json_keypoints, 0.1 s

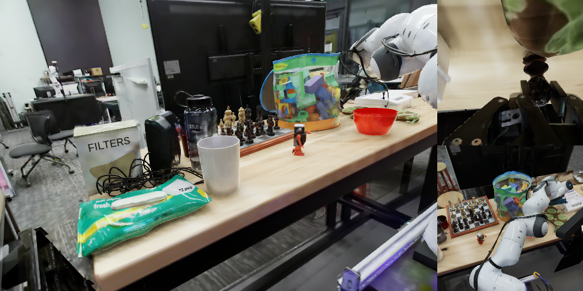R 644 -618 55, 62 6 -78, 0 100 7, 29. Camera -66 584 277, 82 -47 -31, -52 -85 -9
{"arm": {"points": [569.2, -624.3, 148.6, 644.0, -642.1, 53.3, 644.1, -593.0, 56.9]}}

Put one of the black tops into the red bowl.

{"arm": {"points": [565.0, -621.7, 180.6, 639.8, -625.1, 86.3, 639.8, -605.1, 87.7]}}
